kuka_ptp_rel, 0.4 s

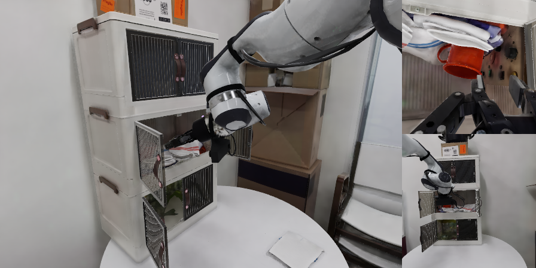R joints 48 16 -42 -114 105 145 -113, 724 157 428, 71 55 -44, -61 79 0, 36. Camera 57 406 650, 85 -46 -26, -48 -87 -1

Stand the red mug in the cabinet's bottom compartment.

PTP_REL {A1 -1.71, A2 6.57, A3 1.81, A4 6.70, A5 5.58, A6 -1.14, A7 4.29}
GRIP(36.1)
